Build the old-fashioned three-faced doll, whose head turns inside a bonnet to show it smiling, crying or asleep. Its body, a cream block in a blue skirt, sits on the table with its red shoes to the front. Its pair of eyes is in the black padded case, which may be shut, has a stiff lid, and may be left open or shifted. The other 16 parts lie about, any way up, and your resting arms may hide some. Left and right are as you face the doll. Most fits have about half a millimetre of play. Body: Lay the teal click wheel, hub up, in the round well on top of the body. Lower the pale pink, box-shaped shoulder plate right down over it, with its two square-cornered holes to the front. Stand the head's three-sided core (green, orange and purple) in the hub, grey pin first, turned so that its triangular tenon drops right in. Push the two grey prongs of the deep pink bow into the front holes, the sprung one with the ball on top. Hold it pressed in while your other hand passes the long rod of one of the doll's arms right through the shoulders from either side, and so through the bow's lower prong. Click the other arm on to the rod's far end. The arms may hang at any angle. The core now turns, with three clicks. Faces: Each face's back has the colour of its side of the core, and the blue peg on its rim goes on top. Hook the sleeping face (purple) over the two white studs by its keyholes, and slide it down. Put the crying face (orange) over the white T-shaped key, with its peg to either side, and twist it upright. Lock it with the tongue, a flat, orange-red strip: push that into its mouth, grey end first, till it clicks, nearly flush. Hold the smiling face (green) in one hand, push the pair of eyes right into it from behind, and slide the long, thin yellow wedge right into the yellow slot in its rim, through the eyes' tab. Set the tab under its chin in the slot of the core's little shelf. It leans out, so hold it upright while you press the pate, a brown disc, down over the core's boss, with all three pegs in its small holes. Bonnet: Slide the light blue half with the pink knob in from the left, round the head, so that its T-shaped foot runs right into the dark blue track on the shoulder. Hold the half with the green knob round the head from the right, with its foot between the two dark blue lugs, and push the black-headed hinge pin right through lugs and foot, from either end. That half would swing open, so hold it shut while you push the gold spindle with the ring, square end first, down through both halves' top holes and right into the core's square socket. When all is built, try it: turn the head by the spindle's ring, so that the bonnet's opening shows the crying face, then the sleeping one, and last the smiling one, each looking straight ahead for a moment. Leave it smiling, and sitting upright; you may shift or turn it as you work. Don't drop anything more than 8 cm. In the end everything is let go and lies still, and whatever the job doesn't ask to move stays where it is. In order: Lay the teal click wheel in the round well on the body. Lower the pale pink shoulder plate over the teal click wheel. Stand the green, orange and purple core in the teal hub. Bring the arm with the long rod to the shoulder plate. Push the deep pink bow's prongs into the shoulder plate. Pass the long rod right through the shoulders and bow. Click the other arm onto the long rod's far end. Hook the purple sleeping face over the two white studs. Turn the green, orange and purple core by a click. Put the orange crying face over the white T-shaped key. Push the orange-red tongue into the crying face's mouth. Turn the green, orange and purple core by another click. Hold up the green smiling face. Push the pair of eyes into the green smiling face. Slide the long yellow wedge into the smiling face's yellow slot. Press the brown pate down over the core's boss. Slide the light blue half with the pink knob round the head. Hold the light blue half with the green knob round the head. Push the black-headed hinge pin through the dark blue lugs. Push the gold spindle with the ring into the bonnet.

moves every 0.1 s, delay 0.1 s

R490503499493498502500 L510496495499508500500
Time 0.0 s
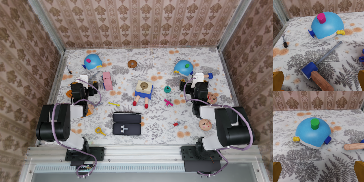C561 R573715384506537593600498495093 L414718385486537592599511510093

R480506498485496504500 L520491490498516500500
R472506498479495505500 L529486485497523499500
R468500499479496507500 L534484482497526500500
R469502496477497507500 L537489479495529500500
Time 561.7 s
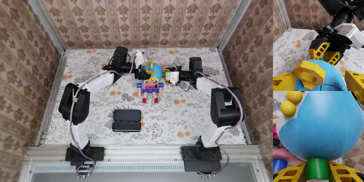C561 R529704388414537536499430571024 L515684384595527515516498401060

L498486516502464497500
L496486516502464497500
L495485516502464496500
L492485516503463496500
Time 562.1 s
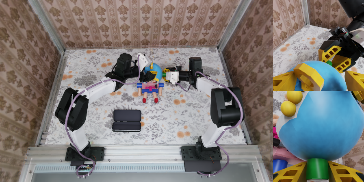C561 R529704388414537536499430571024 L517685385586529543545499411060

L491485516503463496500
L489485515504463496500
L487485514504462495500
L485485513504462495500
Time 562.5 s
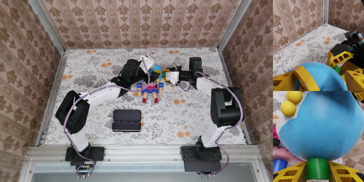C561 R529704388414537536499430571024 L518685386571529564567500426060

L484485513504462495500
L483485513504462495500
L484485514504461495500
L484487516504461495480
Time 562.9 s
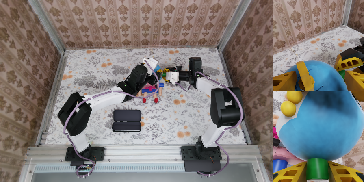C561 R529704388414537536499430571024 L517683386551528582585501447060

L484493515503461496480
L483498512501469498489
L486498507501478498500
L486497506501485499500
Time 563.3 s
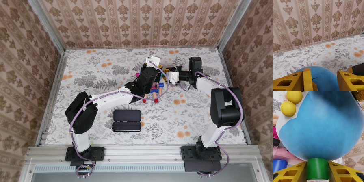C561 R529704388414537536499430571024 L517682389529525592595500470040

L488497506502488499500
L491496505502490498500
L493496504502491498500
L495497503502493499500
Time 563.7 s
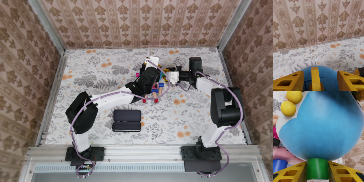C561 R529704388414537536499430571024 L514681390523525594597500476040

L496498502501495499500
L497499501501497500500
hold
hold
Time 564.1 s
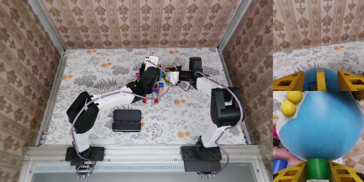C561 R529704388414537536499430571024 L513681390518524595598500482040

hold
hold
hold
L502500500500501500460
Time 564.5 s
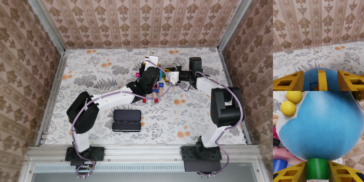C561 R529704388414537536499430571024 L513681390517524596598500482040

L502500500500501500460
L501500500500501500483
L500500500500500500493
L500500500500500500493
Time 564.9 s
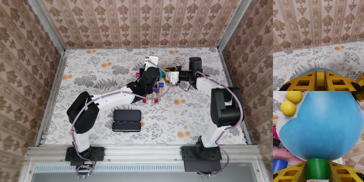C561 R529704388414537535499430571024 L513681390518524596598500482008

L500500500500500500493
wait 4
L500500501500506500493
L500500503500511500493
L501500502500517500493
L503500499500522500493
L503500498501524500493
L503500498501524500493
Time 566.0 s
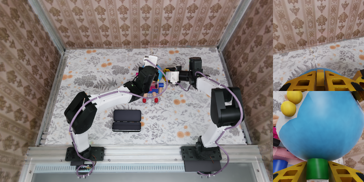C561 R529704388414537536500431572024 L514681391528524593596500471008

L503500498501525500493
L504500497502525500493
L503500497502519500493
L502500497502513499493
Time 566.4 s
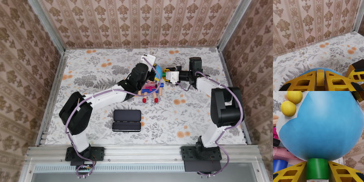C561 R529704388414537536500431572024 L514681391545525585588499453008

L501500497502509499493
L501500497502507499493
L501500498502507499493
L501500498502506499493
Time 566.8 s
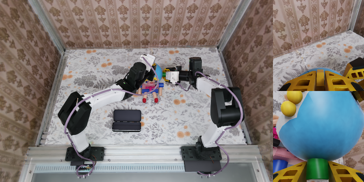C561 R529704388414537536500431572024 L515681390549526583586499450008

L501500498502506499493
L501500498502506499493
L501500498502506499493
L501500498502506499493
L501500498502506499493
L501500498502506499493
L501500498502506499493
L501500498502506499493
L501500498502506499493
L501500498502506499493
L501500498502506499493
L501500498502506499493
L501500498502506499493
L500500498502506499493
L500500498502506499493
L501500498502509499493
L501500497502512499493
L501500497502512499493
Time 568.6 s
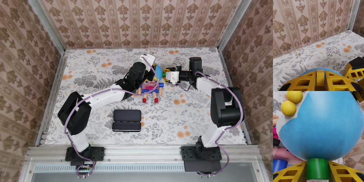C561 R530704388414537536500431572024 L515681390551526582585500448008

L501500497502510499493
L501500497502507499493
L500500498502506499493
L500500498502506499493
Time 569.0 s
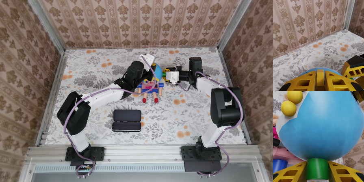C561 R530704388414537536500430572023 L515681390554526580583499444008

L500500498502506499493
L500500498502505499493
L500500498502505499493
L500500498502505499493
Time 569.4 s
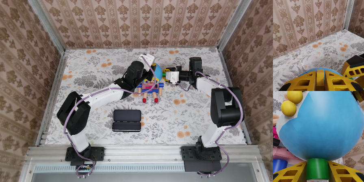C561 R530704388415537536500430572023 L515681390555526580583500443008

L500500498502505499493
L500500498502505499493
L500500498502505499493
L500500498502505499493
L500500498502505499493
L500500498502505499493
L500500498502505499493
L500500498502505499493
L501500497502512499493
L501500496503519499493
L502500495503525499493
L502500495503528499493
L502501494503528499493
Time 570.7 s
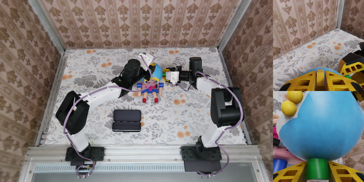C561 R530704388415537536499430572023 L515681390565526571574499433008

L503500494503528499493
L503500494502528499493
L503500495502528499493
L503500495502528500493
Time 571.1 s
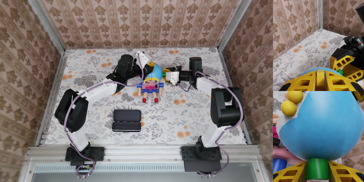C561 R530704388414537536499429571023 L516681389582525552554499416008

L503500495502527500493
L502501495502527500493
L502500494502526500493
L501500494502526500493
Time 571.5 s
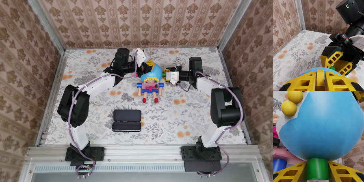C561 R530704388414537536499429571023 L516681388592524529531499405008

L501500494502526500493
L501500494502526499493
L500500493502526499493
L499500493503526499493
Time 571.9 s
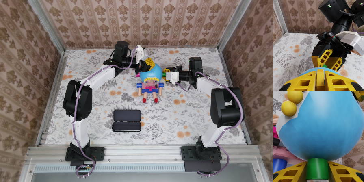C561 R530704388414537536499430571023 L517681387597524505506498400008

L498500494503525499493
L497500494503518499493
L497500495503511499493
L497501496504505498493
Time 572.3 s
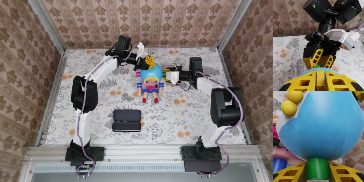C561 R530704388415537536499430571023 L517681387596525485485497401008

L497501497503503498493
L497500498502503498493
L497501498502502498493
L498500498
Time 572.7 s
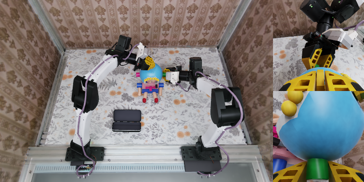C561 R530704388414537536499429571023 L517681386595525483483499401008

L499500498
L499501498
L499501498
hold
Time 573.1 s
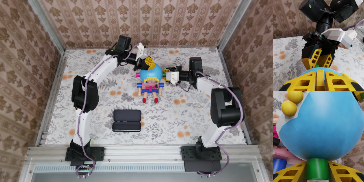C561 R530704388414537536498429570023 L517681386595524483482500402008

hold
hold
hold
hold
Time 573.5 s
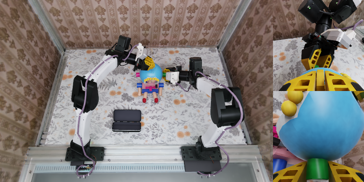C561 R530704388414537536498429570023 L517681386596523482481501402008

hold
L500501500499500501540
L500501500499500501540
L500501500498500501540
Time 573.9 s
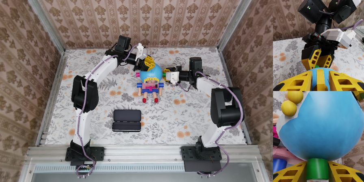C561 R530704388414537536499429571023 L517681386596523482481502402032

L499501500498499501513
L500501500497499501507
L500501500497499501500
hold
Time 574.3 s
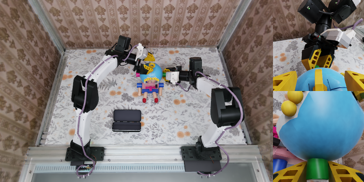C561 R530704388414537536499430571023 L517681386596523482481503402059

hold
hold
hold
L501500500499492501500
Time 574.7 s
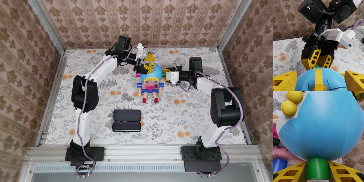C561 R530704388414537536499430571023 L517681386596523482481501402059

L502500500499484501500
L502494502502477500500
L503483504503472499500
L505484508503471498500
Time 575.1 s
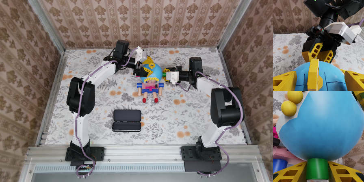C561 R530704388414537536499430571023 L515684385597525491492498400059

L504484511503469498500
L503484512503469497500
L501484511503468497500
L499484511504468497500
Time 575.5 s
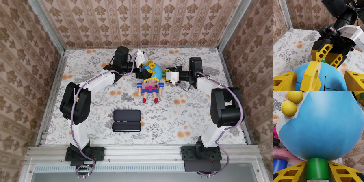C561 R530704388414537536499430571023 L516684385594526520521498402059

L497484511504467497500
L496484511504467497500
L494484511503466497500
L493484510503466497500
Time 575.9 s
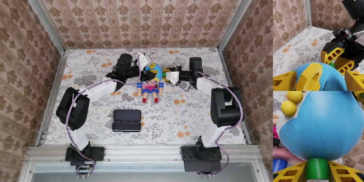C561 R530704388414537536499430571023 L517684386585527545547499412059

L491484509503466497500
L489485508504466497500
L488485508504466497500
L486486508504466497500
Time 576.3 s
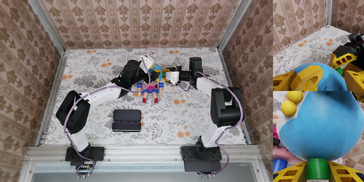C561 R530704388414537536499430571023 L518684387569528567570500429059

L486486507503465496500
L486487507503465497500
L487488507503465497500
L488488509503465498492
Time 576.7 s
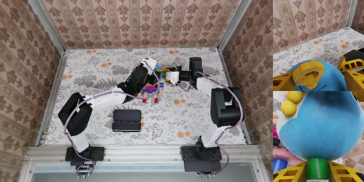C561 R530704388414537536499430571023 L516684387550527582586500448059

L488488509504465498492
L489488507504473498500
L491488504503482498500
L491488503503489498500
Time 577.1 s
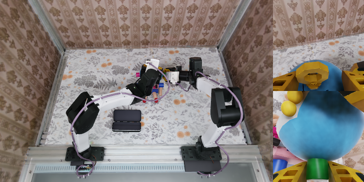C561 R530704388414537536499430571023 L515685388523527594597501476052

L494488503503493498500
L497488503503495498500
L498488502503496498500
L500488502503497499500
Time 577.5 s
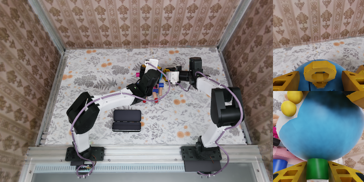C561 R530704388414537536499430571023 L513684388518526595598500481052

L501492501
L502496500
hold
hold
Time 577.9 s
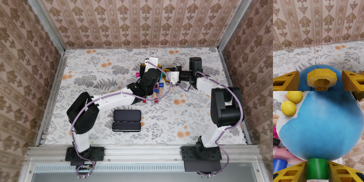C561 R530704388414537536499430571023 L513682389516524596599500484052

hold
hold
hold
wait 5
L501498500500500499460
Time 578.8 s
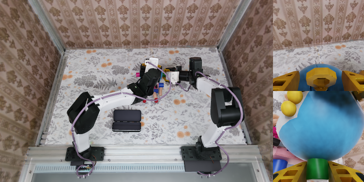C561 R530704388414537536499430571023 L513682389516524596599500484052

L501499500500500499460
L501499500500500499467
L500500500500500500467
L500499500500500499467
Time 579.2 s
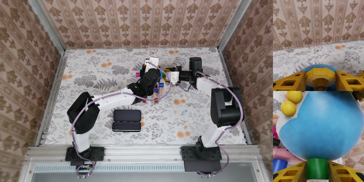C561 R530704388414537536499430571023 L513682389516524596599500484034

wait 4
L500500501500507500490
L499500502500514500490
L500500502500520500490
L502500499500526500490
L502499499501528500490
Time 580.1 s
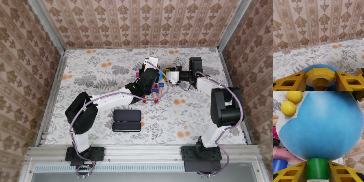C561 R530704388414537536500431572023 L513682389524524594597500475034

L503500498501529500490
L503499498501529500490
L503499498502529500490
L503499497502529499490
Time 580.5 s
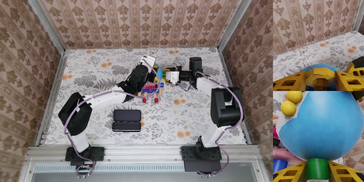C561 R530704388415537536500431572023 L514682389546526585588500453034

L503500496503529499490
L503500495503529499490
L502500495503529499490
L502500495503529499490
